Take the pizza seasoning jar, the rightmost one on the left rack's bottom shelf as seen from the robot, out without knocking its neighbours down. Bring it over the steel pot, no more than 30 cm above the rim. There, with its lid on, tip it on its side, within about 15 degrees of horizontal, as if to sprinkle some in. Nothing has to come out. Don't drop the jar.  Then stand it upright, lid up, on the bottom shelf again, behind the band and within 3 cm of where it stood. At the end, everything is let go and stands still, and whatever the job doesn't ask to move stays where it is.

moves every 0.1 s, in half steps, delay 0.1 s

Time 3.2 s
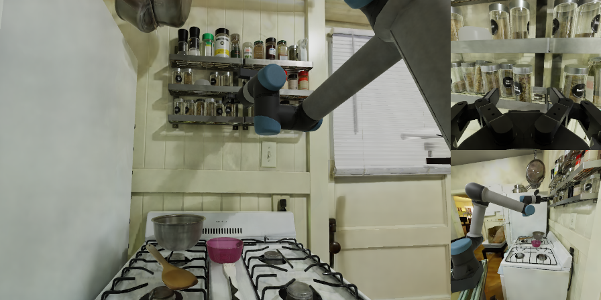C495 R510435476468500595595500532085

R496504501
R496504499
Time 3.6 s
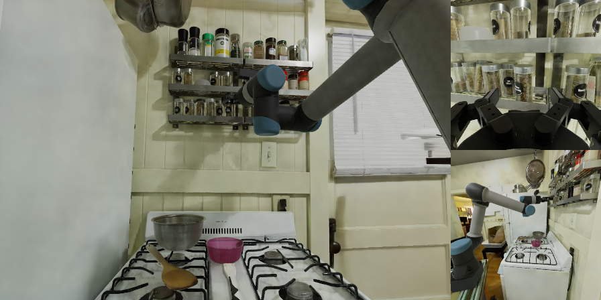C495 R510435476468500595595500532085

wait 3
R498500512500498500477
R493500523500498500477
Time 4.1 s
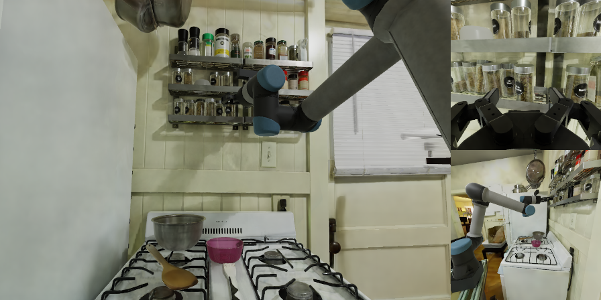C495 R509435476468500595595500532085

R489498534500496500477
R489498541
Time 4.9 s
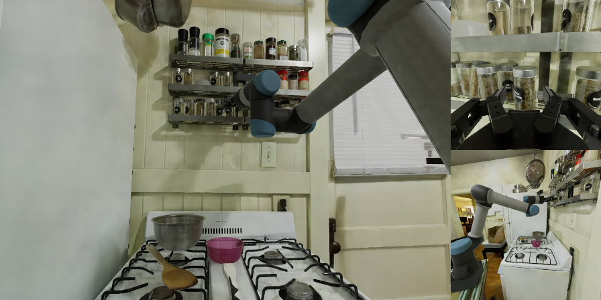C495 R506435484465500594594500535062

R491498535
R493498531
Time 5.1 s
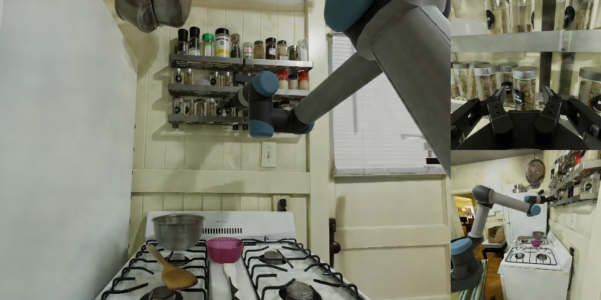C495 R505435486465500594594500535062

R494498529
R497498526
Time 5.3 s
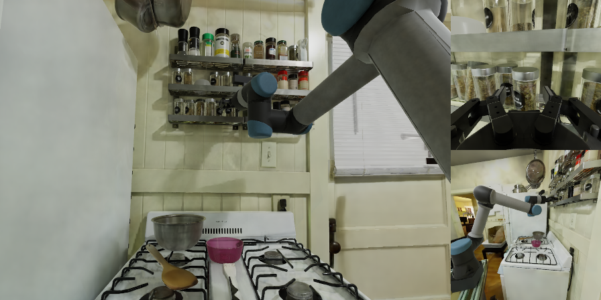C495 R505435488465500594594500535062

R497498522
R498498518
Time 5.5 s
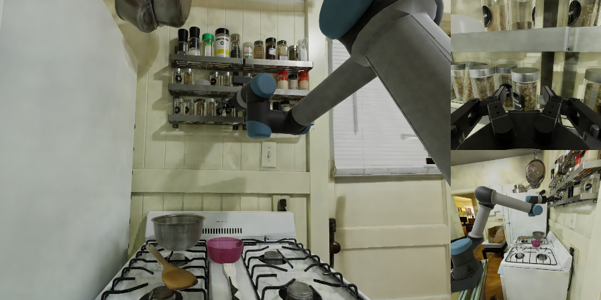C495 R504435489465500594594500535062

R499498512500502500460
R502498509500502500460
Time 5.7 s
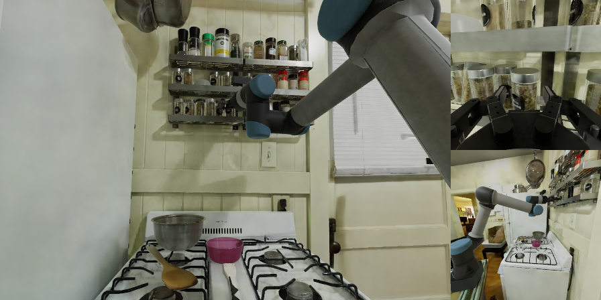C495 R504435490465500594594500535062

R503496507500502500460
R503496505
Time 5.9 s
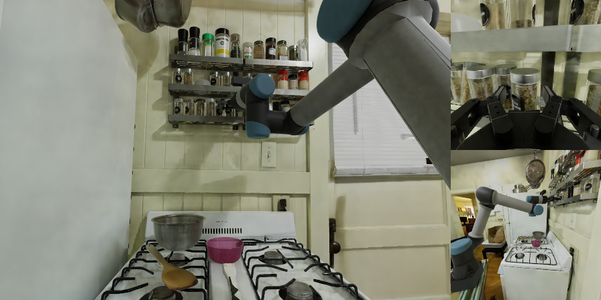C495 R504435491465500594594500535051

R502496502500500500460
R502498502500500500460
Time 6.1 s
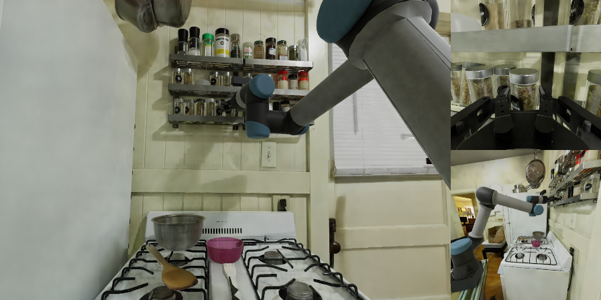C495 R504435491466500594594500534041

R502490500502500500460
R502484500502500500460
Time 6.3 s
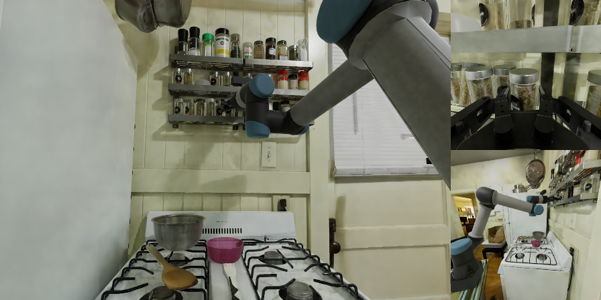C495 R504435491466500594594500534041

R502476500
R502472500
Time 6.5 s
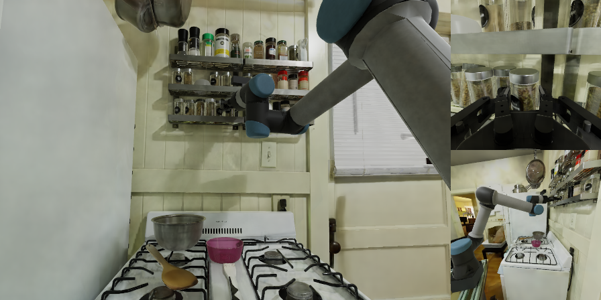C495 R504434491466500594594500534041

R502470500
R502468498
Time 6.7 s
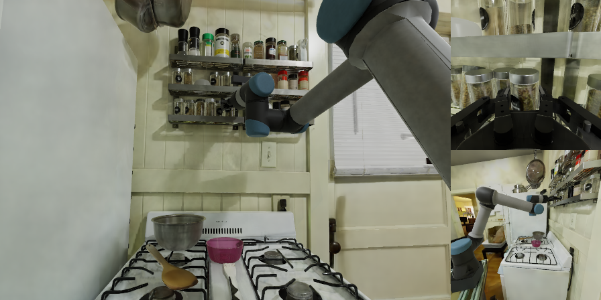C495 R504433491466500594594500534041

R503472496
R503476496
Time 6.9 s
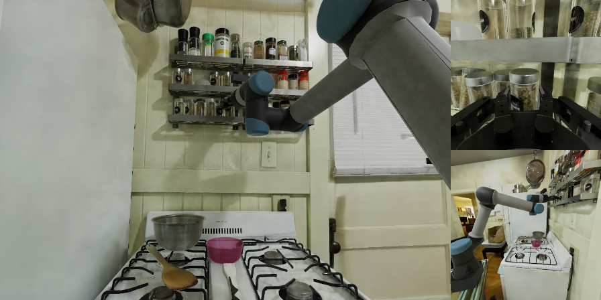C495 R504432491466500594594500534041

R503482496
R503484495
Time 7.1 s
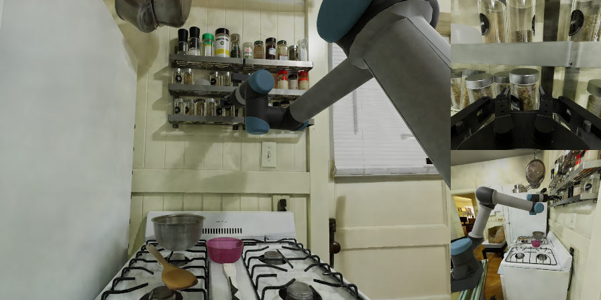C495 R504431492466500594594500534041

R505486495
R505488495
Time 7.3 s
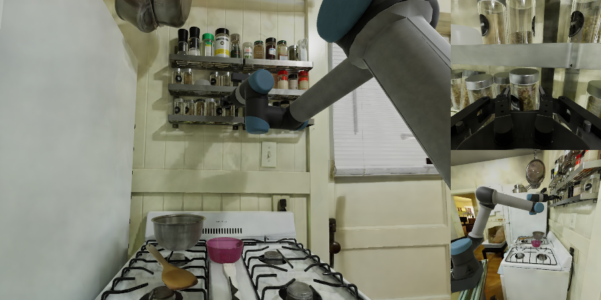C495 R504431491466500594594500534041

R503490495
R503492496
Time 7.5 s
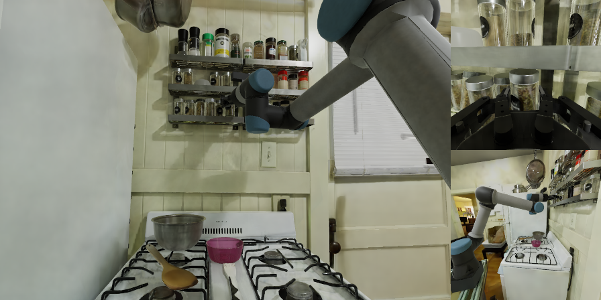C495 R504430491466500594594500534041

R500496498
hold
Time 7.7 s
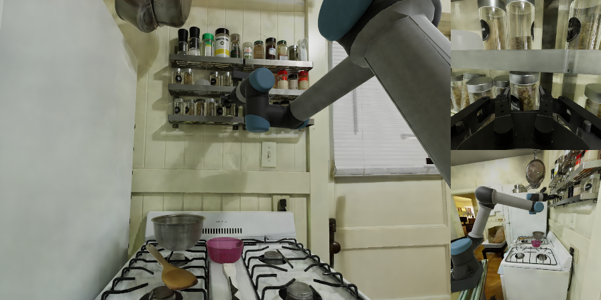C495 R504429491466499594594500534041

hold
hold
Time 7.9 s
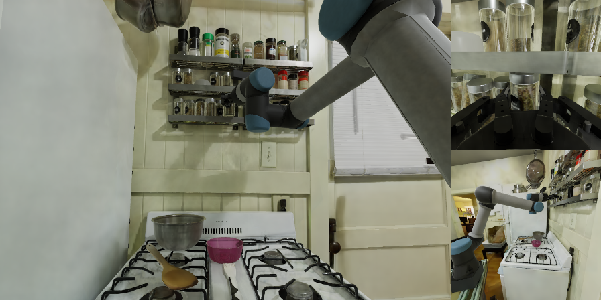C495 R504429491466499594594500534041

R500504502
R500504502
R500504502
R500504502
R500504500
R500504500
R496502471
R489500414
R487498385
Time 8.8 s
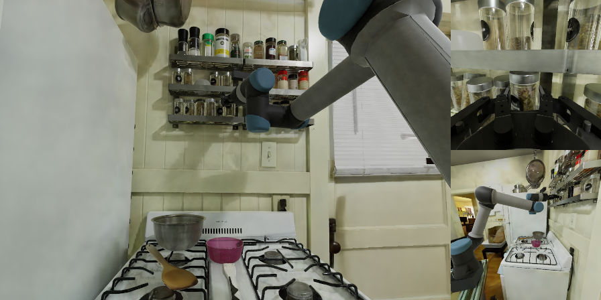C495 R504430489465500594594500535041

R489496396
R494494423
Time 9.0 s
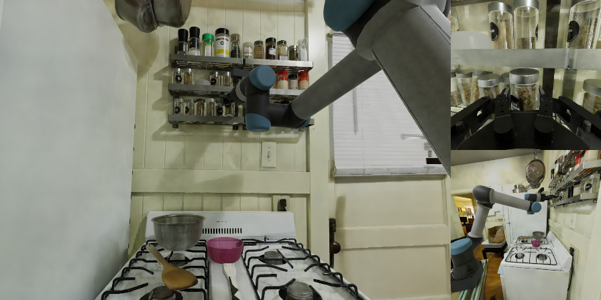C495 R503430482465500594594500535041

R497494454
R499494475
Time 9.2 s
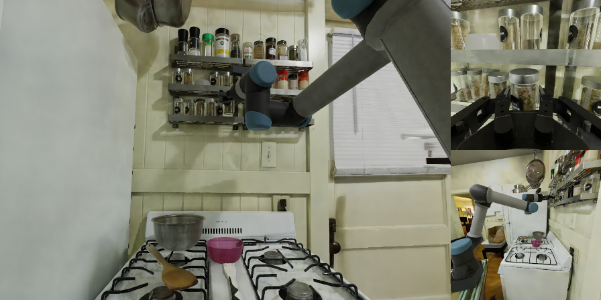C495 R503430478465500594594500535041

R499494487
R500494492
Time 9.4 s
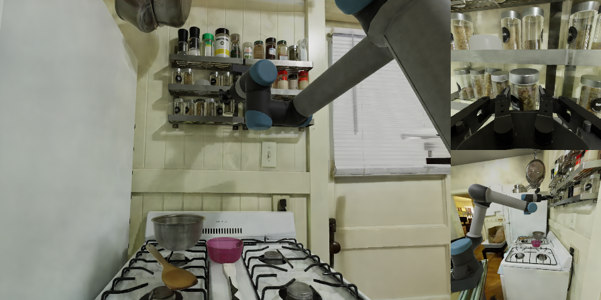C495 R503430477465500594594500535041

R498494498
hold
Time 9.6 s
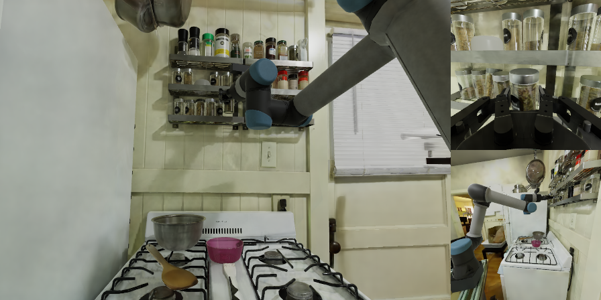C495 R503429476465500594594500535041

hold
hold
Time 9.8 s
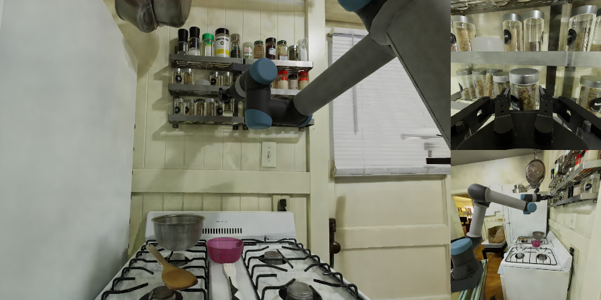C495 R503429476466500594594500534041

hold
hold
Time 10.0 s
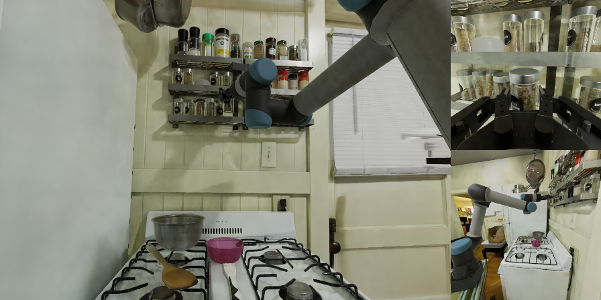C495 R503429476466499594594500534041

R501502504
R502504502
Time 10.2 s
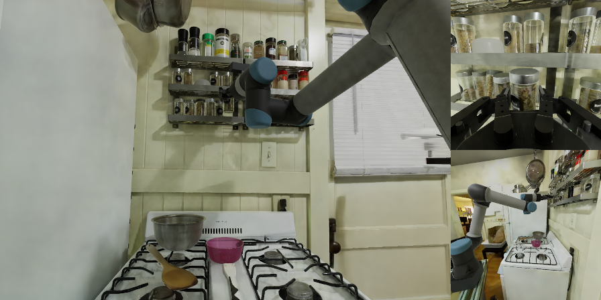C495 R503428476466499594594500534041

R502506502
R500506502
R500506502
R478532497
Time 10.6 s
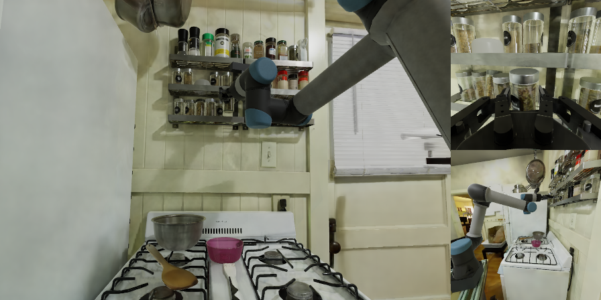C495 R503429476466499594594500534041

R423600478
R353694443
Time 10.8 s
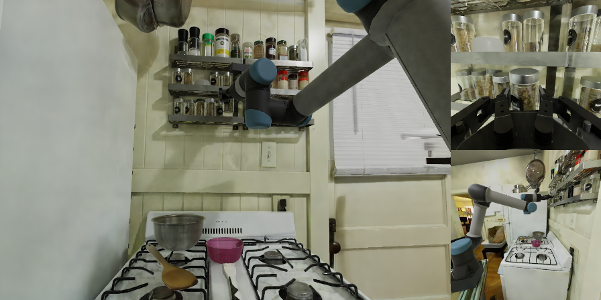C495 R501431476466499594594500534041

R365680443
R324750396
